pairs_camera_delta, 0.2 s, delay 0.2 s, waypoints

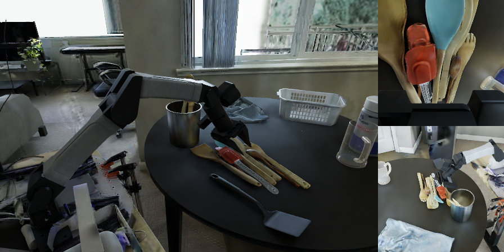R 190 76 760, 53 72 45, 71 -66 23, 37. Camera 498, -1 -89 -45

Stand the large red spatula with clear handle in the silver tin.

position x=-3 y=+26 z=+0 rotation rx=-3.6 ry=-0.8 rz=+2.5 grip=+2
